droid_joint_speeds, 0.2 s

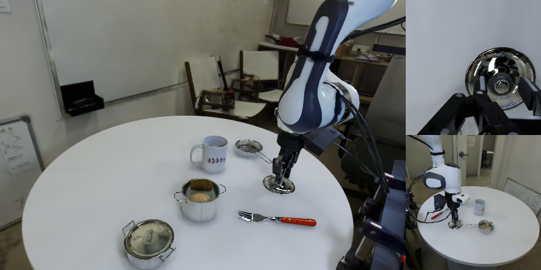R joints -11 40 -3 -138 13 178 -21, 433 -123 28, -1 -1 -100, 7 100 -1, 44. Camera 241 534 488, 54 -71 -46, -78 -62 5

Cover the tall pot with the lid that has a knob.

[-0.03, 0.01, 0.02, 0.02, -0.01, -0.02, 0.00, 0.95]
